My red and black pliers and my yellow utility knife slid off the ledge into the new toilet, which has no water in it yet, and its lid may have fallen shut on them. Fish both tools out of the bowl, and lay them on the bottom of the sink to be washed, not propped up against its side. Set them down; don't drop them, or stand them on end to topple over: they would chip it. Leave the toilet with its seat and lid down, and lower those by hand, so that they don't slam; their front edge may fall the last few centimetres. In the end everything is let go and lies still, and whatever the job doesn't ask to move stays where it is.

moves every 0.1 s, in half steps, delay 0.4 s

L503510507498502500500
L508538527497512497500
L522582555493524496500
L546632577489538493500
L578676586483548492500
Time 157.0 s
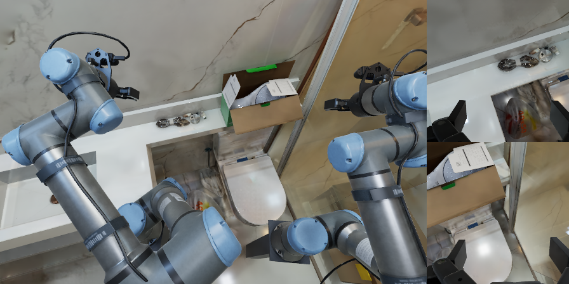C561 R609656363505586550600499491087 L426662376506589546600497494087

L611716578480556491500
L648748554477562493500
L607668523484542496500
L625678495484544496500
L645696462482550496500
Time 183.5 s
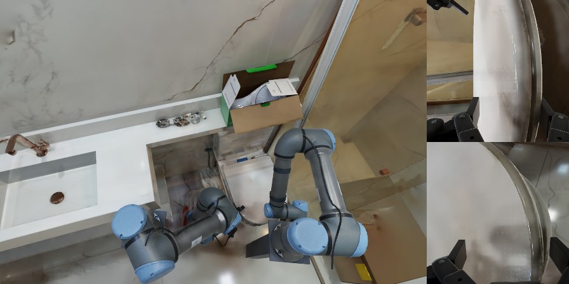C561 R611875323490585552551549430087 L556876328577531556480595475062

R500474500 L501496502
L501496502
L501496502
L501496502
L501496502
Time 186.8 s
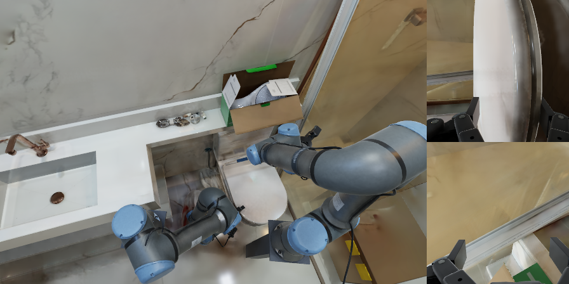C561 R625735392556537574456589489087 L556876328577531556480595475062

R518396459534512514500 L501496502
R515420464526510512500 L501496502
R512440474520508509500 L501496502
R506464483513504505500 L501496502
R504484493505502503500 L501496502
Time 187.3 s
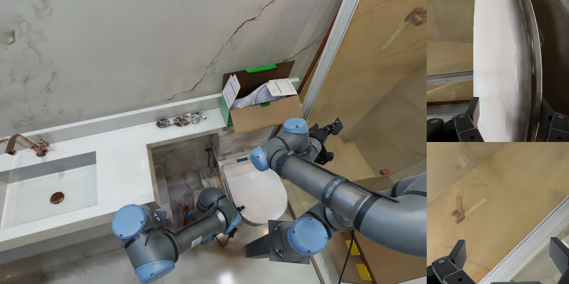C561 R628700382564520574444578527087 L556876328577531556480595475062

L501496502
L501496502
L501496502
L501496502
L501496502
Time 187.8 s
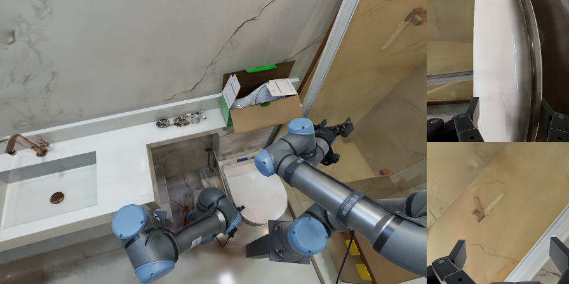C561 R630690378567515573442571539087 L556876328577531556480595475062

L501496502
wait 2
R502498500502502500500
R507490497510504502500
R515476495519510507500
R525462490528516511500
R537452484538524515500
R543446475547530519500
R551442465554536523500
R554444453559540526500
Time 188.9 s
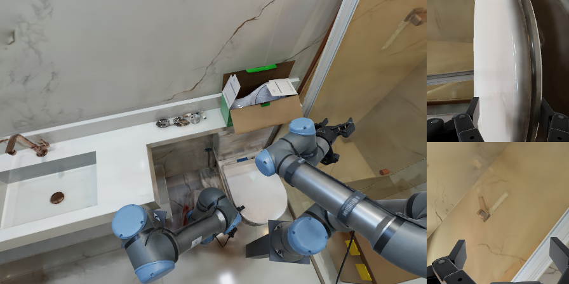C561 R632688377569511571442567546087 L556876328577531556480595475062

R557448442565546530500
R556458429570550535500
R554470418572554542500
R546486410576558545500
R533504411577560549500
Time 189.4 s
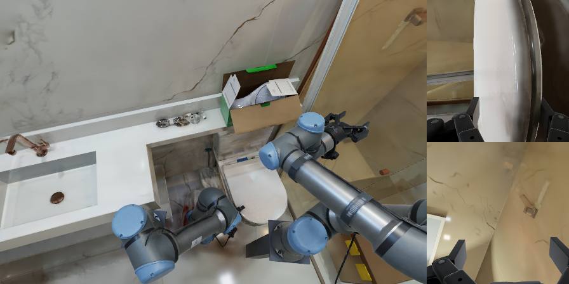C561 R643676370585499553450532580087 L556876328577531556480595475062

R518520416576560553500
R501534426576558559500
R481542440576558561500
R462544460575556565500
R444540483573552567500
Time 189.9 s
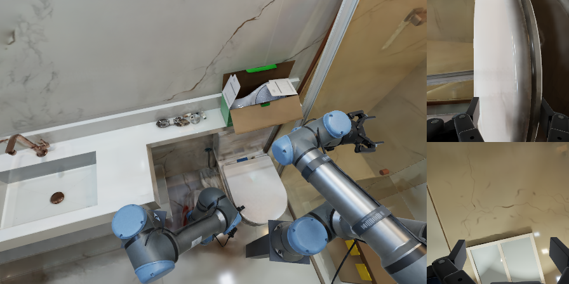C561 R653672351598512513491469595087 L556876328577531556480595475062

R431532504572546569500
R420518524570542568500
R415500539566536569500
R410478551562530566500
R410460559561524564500
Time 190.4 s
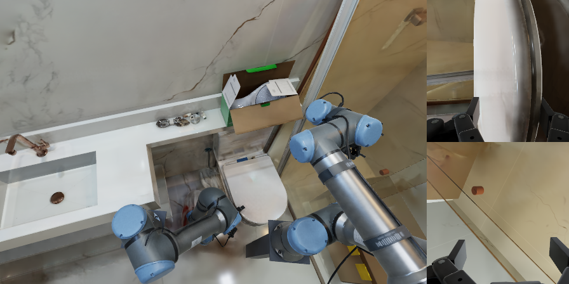C561 R646681341581558492552434554087 L556876328577531556480595475062

R414442560556520559500
R423430558553514554500
R430420551546510548500
R440420543542506541500
R450422536535504535500
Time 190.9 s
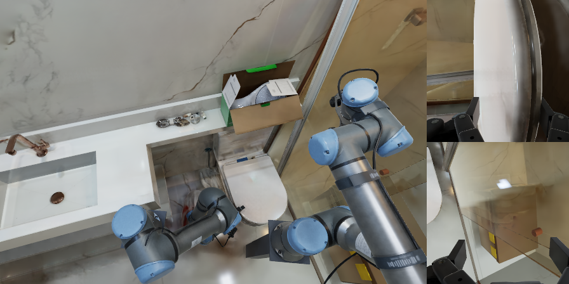C561 R625677353537591518592461503087 L556876328577531556480595475062

R461434526530502528500
R471446518522500520500
R483466510514500511500
R493484504505500505500
R498494500
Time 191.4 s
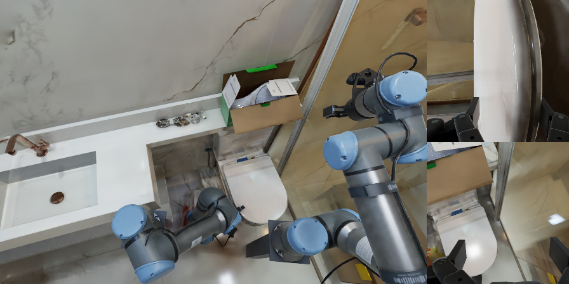C561 R612662362512589543599491491087 L556876328577531556480595475062

hold
hold
hold
hold
hold
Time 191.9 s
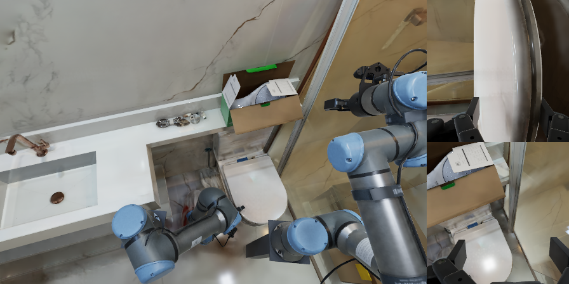C561 R609656363506586550600499491087 L556876328577531556480595475062

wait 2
L501494504
L501490504499500498500
L501482504497500497500
L499476506493500496500
L499470506493500496494
L499468506491502496494
L497462505489502495492
L498456510487502493500
L495446511483500492493
L495442513481500491500
